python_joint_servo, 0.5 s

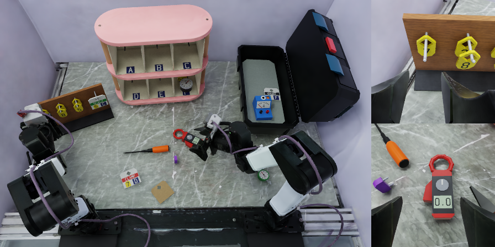R joints 28 94 23 50 -31 -10, 286 -53 67, 46 84 -30, 87 -49 -3, 76. L joints 33 74 19 41 10 2, 324 487 130, 90 39 -20, 40 -92 0, 41. Camera -185 13 961, 52 -3 -85, -2 -100 2
right.servo_j([0.494, 1.647, 0.395, 0.865, -0.542, -0.166])
right.gripper.move(0.076)
left.servo_j([0.584, 1.298, 0.332, 0.718, 0.168, 0.037])
left.gripper.move(0.041)

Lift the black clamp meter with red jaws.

right.servo_j([0.420, 1.728, 0.316, 1.083, -0.638, -0.203])
left.gripper.move(0.042)
